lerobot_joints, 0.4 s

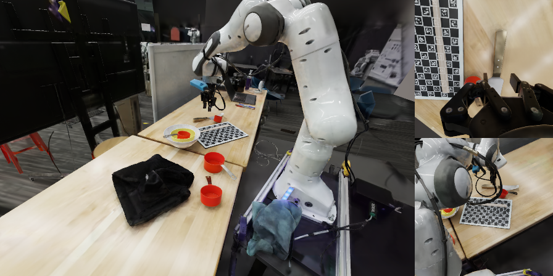R joints 9 31 -33 -104 21 130 74, 610 -232 83, 1 0 -100, 95 -32 1, 50. Camera 32 588 474, 48 -71 -52, -80 -60 8
{"j1.pos": 8.8, "j2.pos": 31.1, "j3.pos": -33.1, "j4.pos": -103.7, "j5.pos": 20.8, "j6.pos": 130.0, "j7.pos": 74.2, "grip.pos": 56}

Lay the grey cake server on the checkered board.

{"j1.pos": 8.2, "j2.pos": 33.3, "j3.pos": -32.8, "j4.pos": -101.2, "j5.pos": 21.2, "j6.pos": 128.8, "j7.pos": 74.1, "grip.pos": 56}
